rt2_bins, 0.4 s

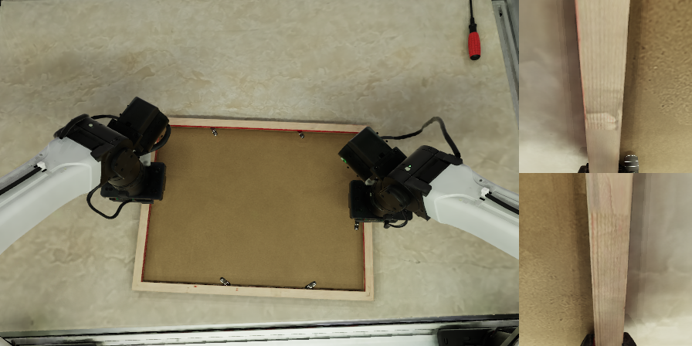R 254 -197 23, 0 0 -100, -8 -100 0, 18. L 300 220 24, -4 2 -100, -8 -100 -2, 17. Camera 141 9 758, 25 -1 -97, -4 -100 0

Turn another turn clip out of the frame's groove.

0 129 129 129 129 127 128 205 136 127 128 128 128 128 205
